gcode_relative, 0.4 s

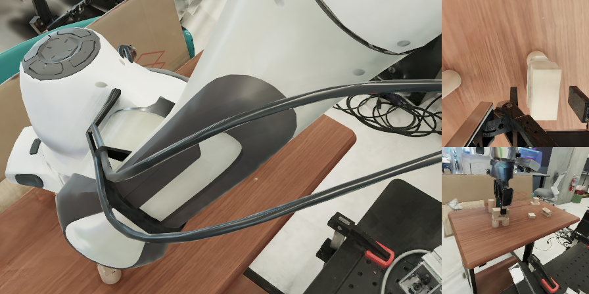R 544 161 75, 1 0 -100, -99 17 -1, 60. Camera 199 333 749, 41 -45 -79, -74 -67 0

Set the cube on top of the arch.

G91 G1 X20.3 Y-47.0 Z19.8 A0.0 B0.0 C0.0 S59.5
